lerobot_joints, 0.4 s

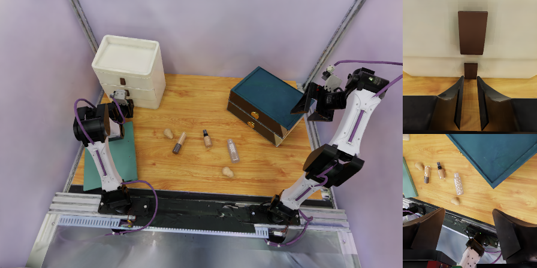R joints -27 99 116 -92 -38 -19, 313 -359 302, 45 45 -77, 6 -88 -48, 85. L joints 17 125 49 64 21 4, 504 391 41, 97 -10 -20, -10 -100 1, 20. Camera -182 6 949, 51 1 -86, 5 -100 3
{"right_j1.pos": -27.2, "right_j2.pos": 99.3, "right_j3.pos": 115.9, "right_j4.pos": -92.4, "right_j5.pos": -37.7, "right_j6.pos": -18.8, "right_grip.pos": 100, "left_j1.pos": 16.5, "left_j2.pos": 125.1, "left_j3.pos": 48.6, "left_j4.pos": 64.0, "left_j5.pos": 21.5, "left_j6.pos": 4.3, "left_grip.pos": 23}

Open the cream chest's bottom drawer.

{"right_j1.pos": -27.2, "right_j2.pos": 99.3, "right_j3.pos": 115.9, "right_j4.pos": -92.4, "right_j5.pos": -37.7, "right_j6.pos": -18.8, "right_grip.pos": 100, "left_j1.pos": 16.6, "left_j2.pos": 124.6, "left_j3.pos": 48.8, "left_j4.pos": 63.8, "left_j5.pos": 21.5, "left_j6.pos": 4.5, "left_grip.pos": 0}
